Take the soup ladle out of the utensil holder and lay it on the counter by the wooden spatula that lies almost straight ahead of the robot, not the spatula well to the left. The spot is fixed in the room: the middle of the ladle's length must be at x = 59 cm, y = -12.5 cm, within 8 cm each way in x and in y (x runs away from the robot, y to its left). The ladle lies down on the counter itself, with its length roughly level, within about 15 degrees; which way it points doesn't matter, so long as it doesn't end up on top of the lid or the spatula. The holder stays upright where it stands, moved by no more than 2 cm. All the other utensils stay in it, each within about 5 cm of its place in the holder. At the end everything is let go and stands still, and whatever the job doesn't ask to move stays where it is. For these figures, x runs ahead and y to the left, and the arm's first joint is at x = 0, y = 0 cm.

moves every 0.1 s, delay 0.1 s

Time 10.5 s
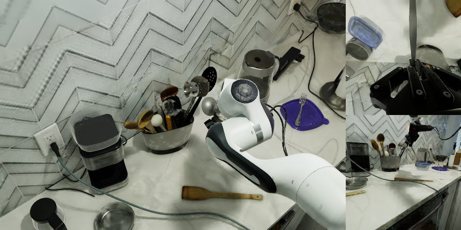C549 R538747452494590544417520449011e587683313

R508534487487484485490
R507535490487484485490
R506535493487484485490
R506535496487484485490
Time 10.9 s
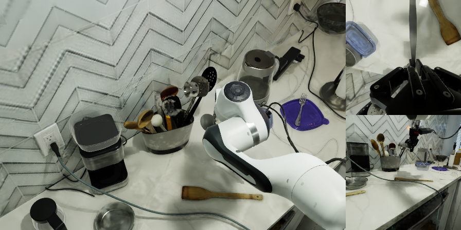C549 R540758445501595530431522431011e585684315

R505534498487484484490
R505534500488485484490
R504533501488485484490
R504533502488484483490
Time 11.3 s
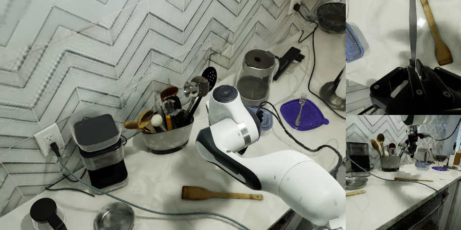C549 R542770440510598517448519417011e581686320

R504533503488484482490
R505533505489484482490
R505533507490484481490
R505534508490484481490
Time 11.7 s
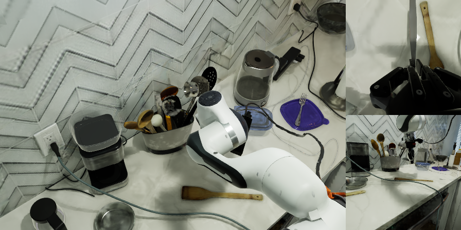C549 R543781436521598505467512406011e575689326

R505533509490484481490
R505533510490484481490
R505531512491485482490
R504521513495489486490
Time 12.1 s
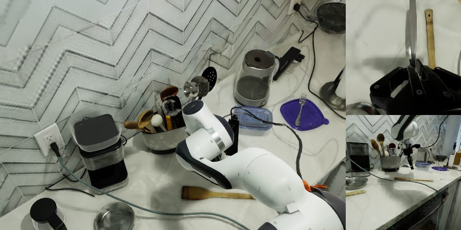C549 R543793434535594497485503401011e568693332

R503517514498494489490
R503513514501497492490
R503510513502499494490
R503508513503499495490
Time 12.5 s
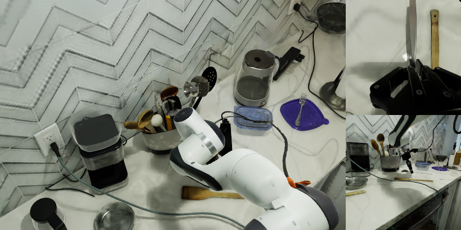C549 R544801434542591494493497400011e563697336

R503507514503500495490
R502507515504500496490
R502507515504500496490
R501508516505500497490
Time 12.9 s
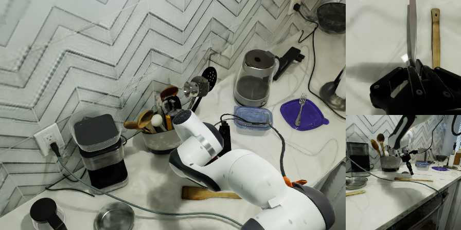C549 R544803433543590493494496400011e562698337

R501508516505500497490
R501506515505500497490
R502503514505500497490
R502501514505500497490
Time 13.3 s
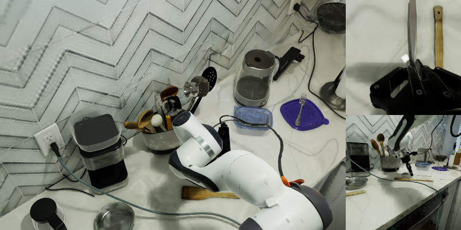C549 R544806434543590493494495400011e561699338

R502500514505500497490
R502499514505501497490
R502499514505501497490
R501499512504501497490
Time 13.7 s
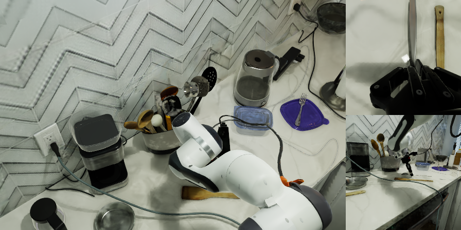C549 R544806435544590494495496400011e561699338

R501499510503501498490
R500500507
R501500504
hold
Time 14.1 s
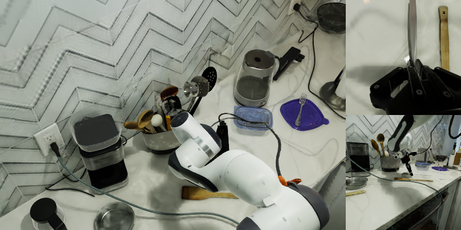C549 R544806437545589497494499400011e560700339

hold
hold
R499499498
R499499498
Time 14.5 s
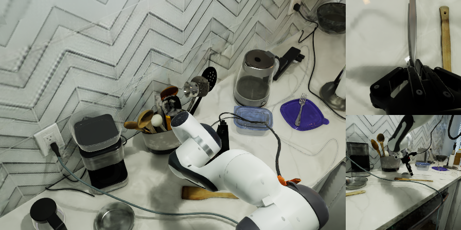C549 R545806438546589497494500400011e560701339

R499499498
R500499498
hold
hold
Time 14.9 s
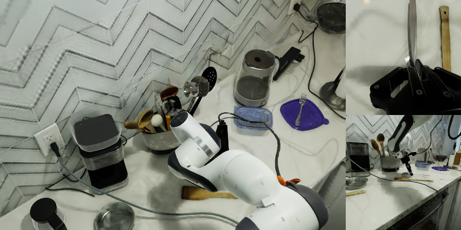C549 R544806438546589497494500400011e560701339

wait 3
R500499498500500500537
R500499498500500500537
R500498498500500500540
R500497498500500500540
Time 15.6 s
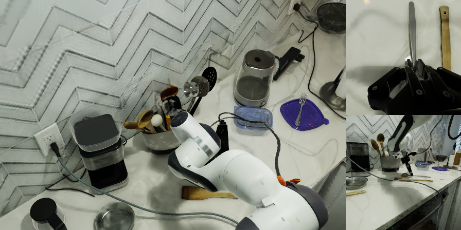C549 R544806438546589497494500400024e560701339

R503486495500500500540
R505476491500500500535
R510460485500500500540
R513449479500500500531
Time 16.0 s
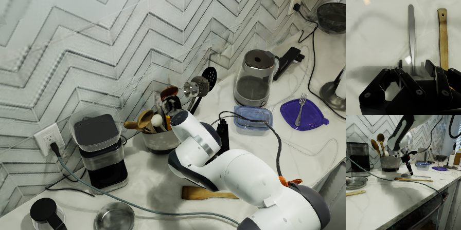C549 R544803437546589497494500400059e561699338

R516443475500500500523
R518441472499500501514
R518446472499499501506
R518451474
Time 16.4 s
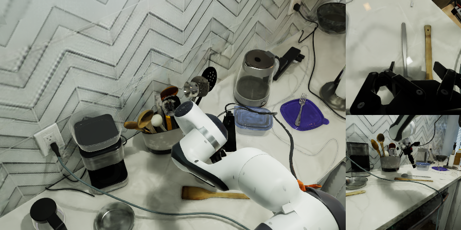C549 R548786432546589497492501400086e567693331

R513469481
R508485487
R505498492
R503504495498498498500
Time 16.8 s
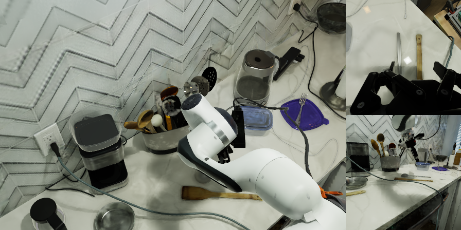C549 R551775428544590498492501400086e573689325

R502504497498498498500
R501502499
hold
hold
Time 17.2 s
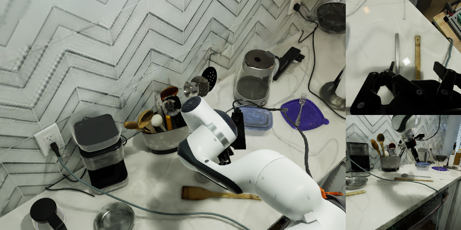C549 R552776426546589497493500400086e573689325

hold
hold
hold
hold
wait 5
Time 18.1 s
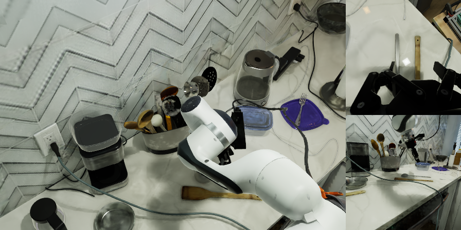C549 R552776426546589497494500400086e573689325

hold
hold
hold
hold
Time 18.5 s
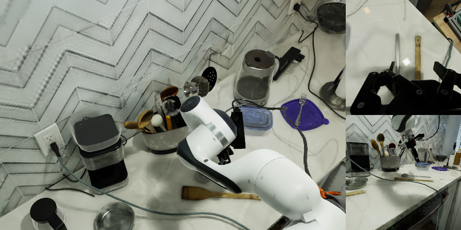C549 R552776427546589497494500400086e573689325

hold
hold
hold
hold
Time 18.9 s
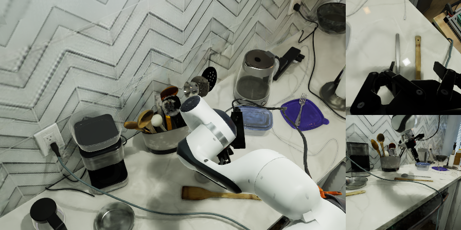C549 R552776427546589497494500400086e573689325

hold
hold
hold
hold
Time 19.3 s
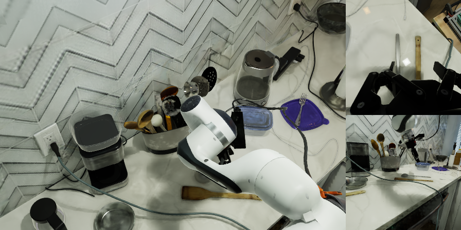C549 R552776427546589497493500400086e573689325

hold
hold
hold
hold
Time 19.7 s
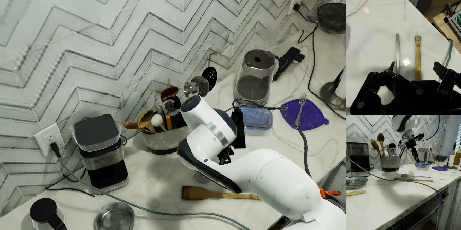C549 R552776427546589497493500400086e573689325

done
